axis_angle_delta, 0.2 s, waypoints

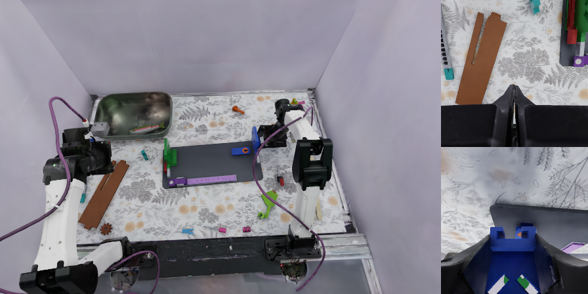R 437 -231 52, 7 23 -97, -99 -7 -8, 52. L 270 326 226, 57 1 -83, 2 -100 0, 0. Camera -81 -27 966, 48 -3 -88, -4 -100 1

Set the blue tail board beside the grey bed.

right position: -1.8 0.4 -1.5; rotation: 0.40 0.91 -0.10 5.0; gripper: 1.1
left rotation: -0.34 0.94 0.07 0.1
